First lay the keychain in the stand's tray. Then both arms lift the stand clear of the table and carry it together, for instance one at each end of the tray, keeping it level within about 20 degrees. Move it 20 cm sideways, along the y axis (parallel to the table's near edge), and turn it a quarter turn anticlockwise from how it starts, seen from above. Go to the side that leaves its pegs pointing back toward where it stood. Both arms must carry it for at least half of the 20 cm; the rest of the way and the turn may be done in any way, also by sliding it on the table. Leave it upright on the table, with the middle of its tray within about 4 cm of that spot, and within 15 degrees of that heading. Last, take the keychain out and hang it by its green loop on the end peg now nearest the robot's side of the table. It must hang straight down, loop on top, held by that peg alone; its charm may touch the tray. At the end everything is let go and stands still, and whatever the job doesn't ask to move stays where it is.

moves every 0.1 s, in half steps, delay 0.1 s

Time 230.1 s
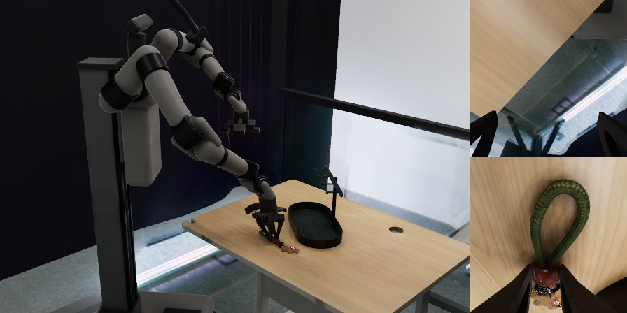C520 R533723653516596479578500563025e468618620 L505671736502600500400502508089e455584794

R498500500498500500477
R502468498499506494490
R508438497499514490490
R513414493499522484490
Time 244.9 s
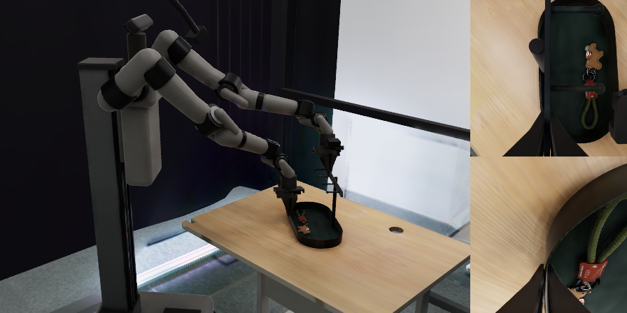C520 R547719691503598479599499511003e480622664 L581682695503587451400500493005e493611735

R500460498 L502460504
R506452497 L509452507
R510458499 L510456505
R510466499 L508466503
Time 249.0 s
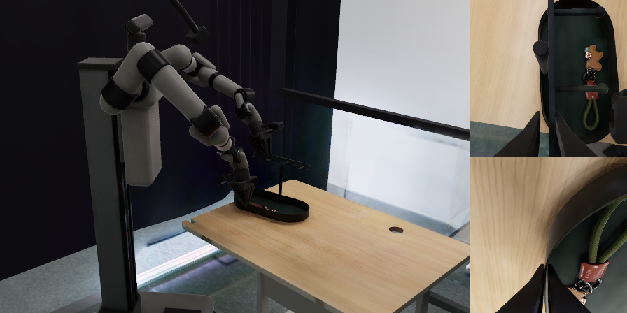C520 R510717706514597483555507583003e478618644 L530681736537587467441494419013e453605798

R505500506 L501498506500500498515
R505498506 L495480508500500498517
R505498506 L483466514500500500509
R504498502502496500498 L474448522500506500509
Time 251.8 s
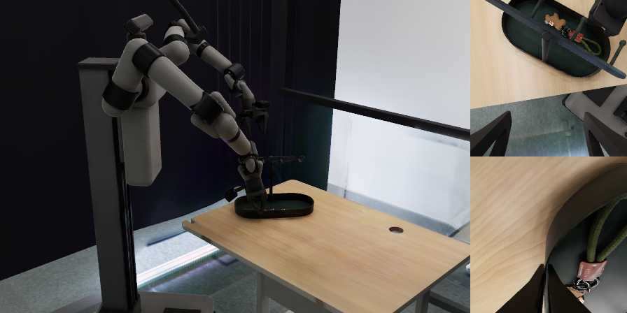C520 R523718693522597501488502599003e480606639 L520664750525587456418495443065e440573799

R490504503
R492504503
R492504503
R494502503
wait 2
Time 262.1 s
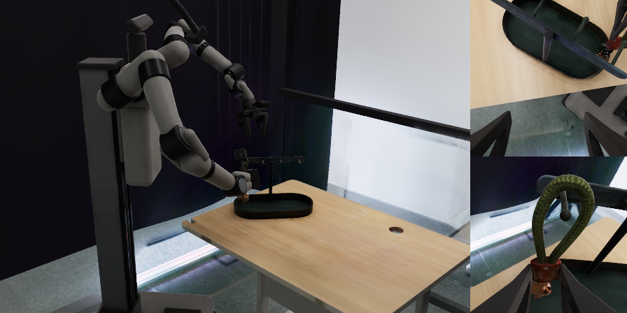C520 R507691710497532595598484509025e460624614 L520664750524587456418495443065e440573799

hold
hold
hold
hold
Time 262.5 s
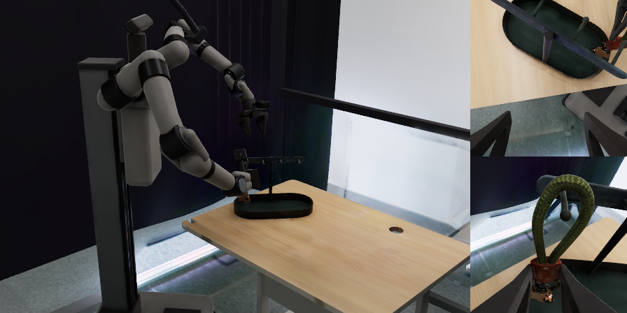C520 R507691710497532595598484509025e460624614 L520664750524587456418495443065e440573799

hold
hold
hold
hold
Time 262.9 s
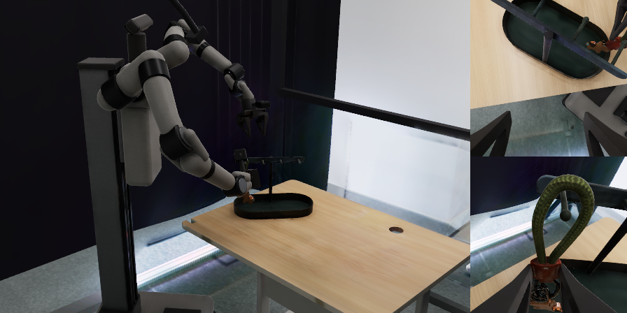C520 R507691710497532595598484509025e460624614 L520664750524587456418495443065e440573799

hold
hold
hold
hold
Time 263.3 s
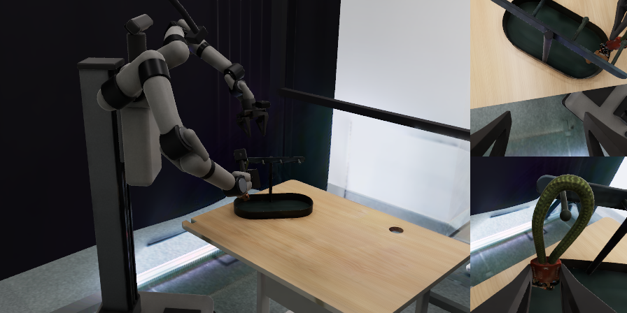C520 R507691710497532595598484509025e460624614 L520664750524587456418495443065e440573799

hold
hold
hold
hold
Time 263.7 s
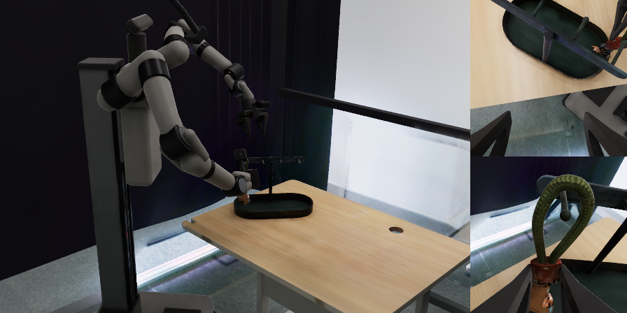C520 R507691710497531595598484509025e461625615 L520664750524587456418495443065e440573799

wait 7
R503506508
R506512518
R506516526
R505518530
R502514528
R500508528
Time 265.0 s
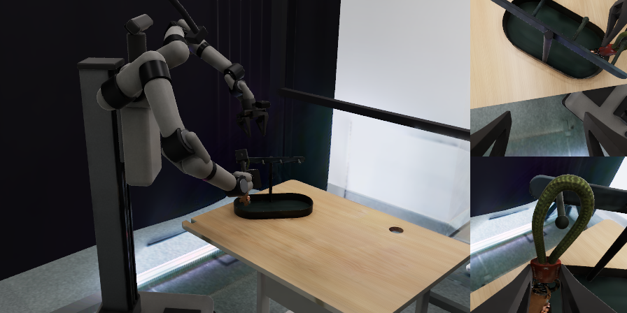C520 R508693716496531595598484509025e462628617 L520664750524587456418495443065e440573799

R500508524
R502512520
R501520510
R503522506
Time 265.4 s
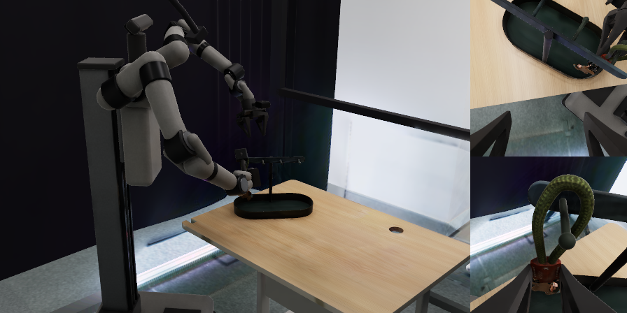C520 R508694720496531595598484509025e462630620 L520664750524587456418495443065e440573799

R504518502
R502514504
R500506504
R500504502
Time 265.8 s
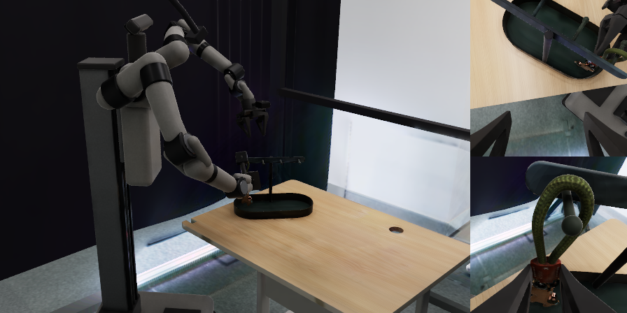C520 R508697720497531595598485509025e462631621 L520664750524587456418495443065e440573799

R502506500
R502504500
R500504500
R500504498
R500504498
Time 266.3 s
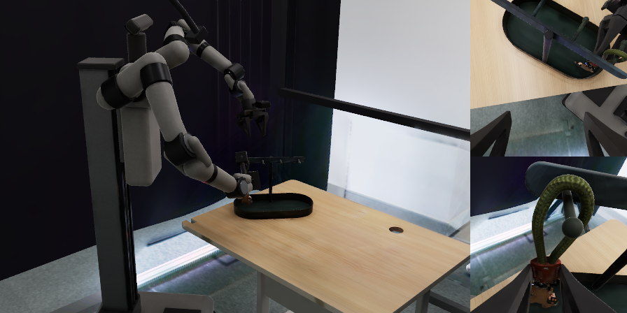C520 R508697720497531595598484509025e462631621 L520664750524587456418495443065e440573799

hold
hold
hold
hold
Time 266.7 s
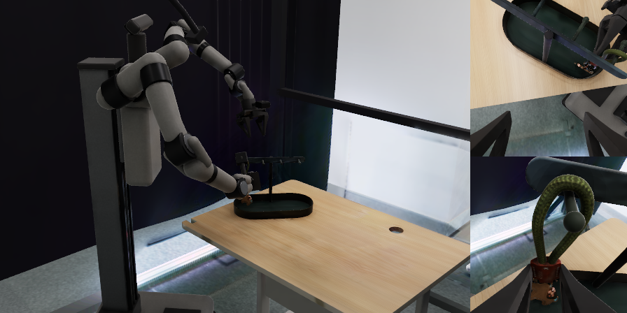C520 R508697720497531595598484509025e462631621 L520664750524587456418495443065e440573799

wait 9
R500500500500500500514
R500500500500500500507
R500500500500500500506
hold
hold
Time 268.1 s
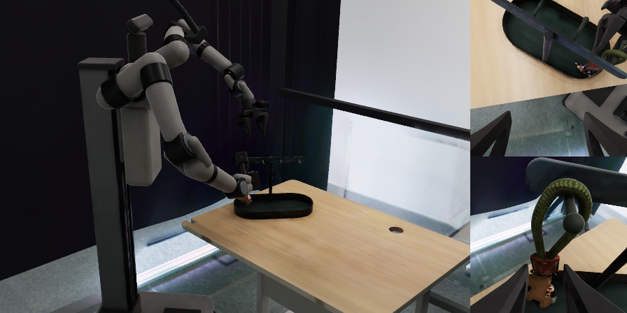C520 R508697720497531595598484509031e462631621 L520664750524587456418495443065e440573799

hold
R501500492500500500515
R501500484500500500515
R501500462500500500519
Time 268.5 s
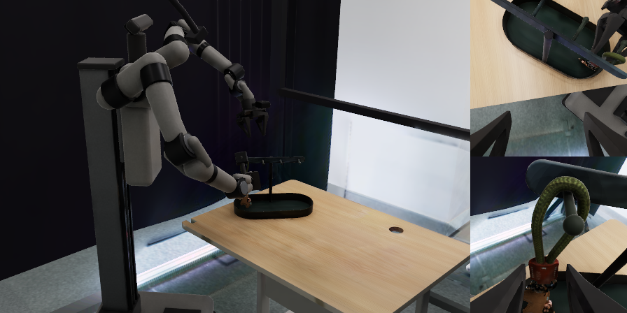C520 R508697720497531595598484509044e462631620 L520664750524587456418495443065e440573799

R503500440500500500512
R503488419498500500514
R499476414498498502509
R494462412498494502511
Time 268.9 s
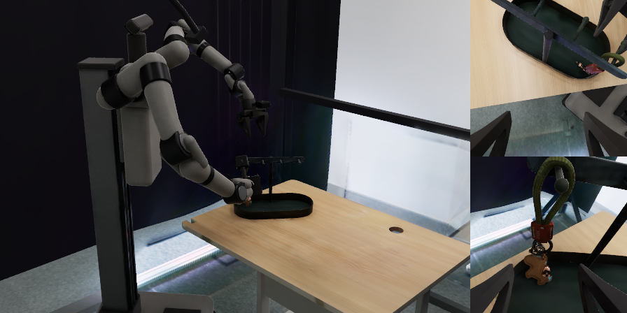C520 R510696706500531595598483505062e459627615 L520664750524587456418495443065e440573799

R495454416498494502507
R495462436498494502505
R492474455
R490486481
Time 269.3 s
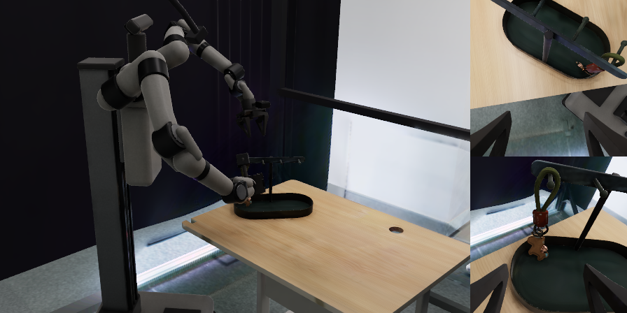C520 R511689692501532595598483505069e456620608 L520664750524587456418495443065e440573799

R490492497500494502500
R488496503500494502500
R488496503500494502500
R490496501500494502500
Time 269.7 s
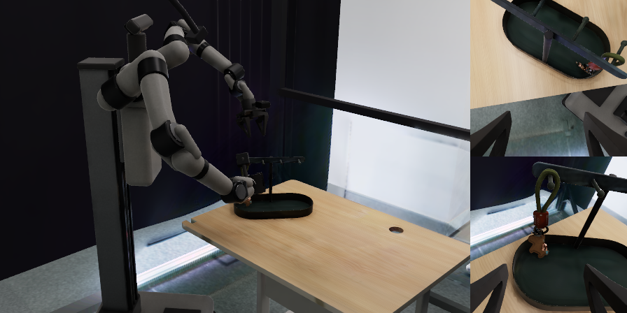C520 R510688693500531595598483506069e456619607 L520664750524587456418495443065e440573799

R490498501
R494498501
hold
hold
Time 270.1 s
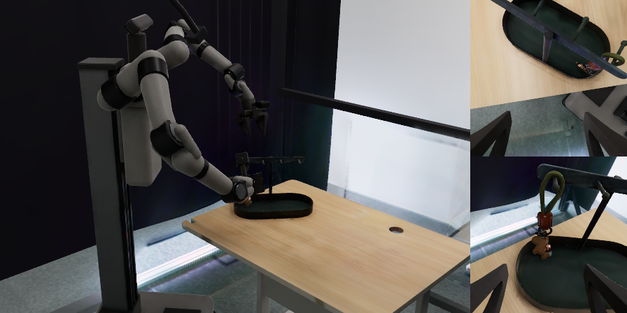C520 R509688693498531595598484508069e456619607 L520664750524587456418495443065e440573799

hold
hold
hold
hold
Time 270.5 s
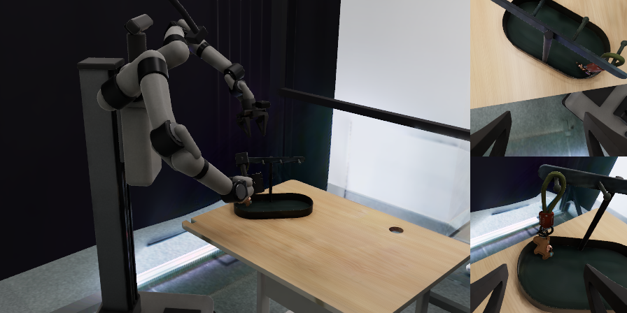C520 R509688693498531595598484508069e456619607 L520664750524587456418495443065e440573799

hold
hold
hold
hold
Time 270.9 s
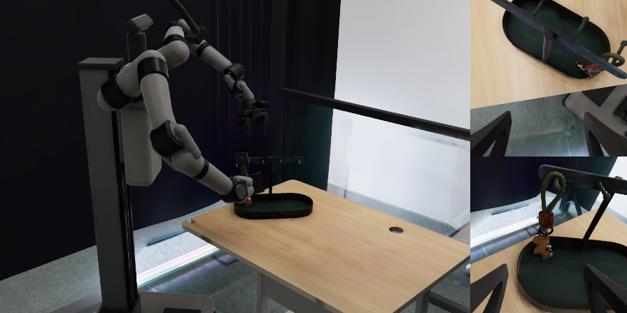C520 R509688693498531595598484508069e456619607 L520664750524587456418495443065e440573799

hold
hold
hold
hold
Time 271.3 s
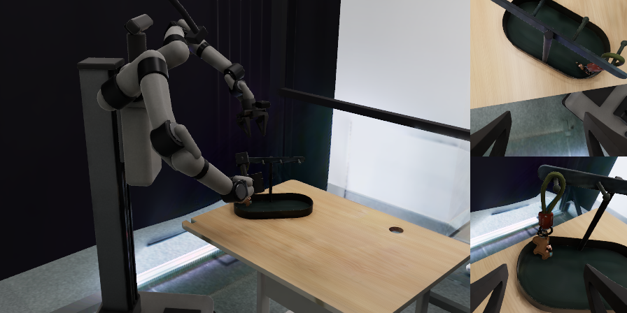C520 R509688693498531595598484508069e456619607 L520664750524587456418495443065e440573799

hold
hold
hold
hold
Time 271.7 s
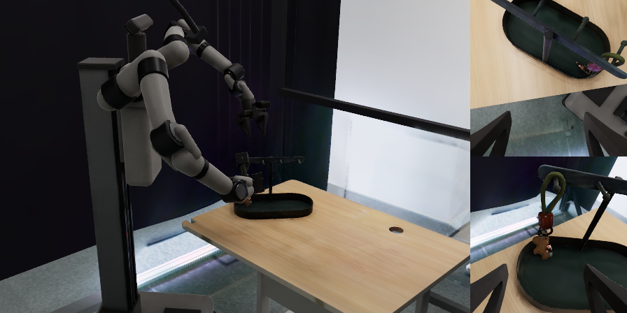C520 R509688693498531595598484508069e456619607 L520664750524587456418495443065e440573799

done
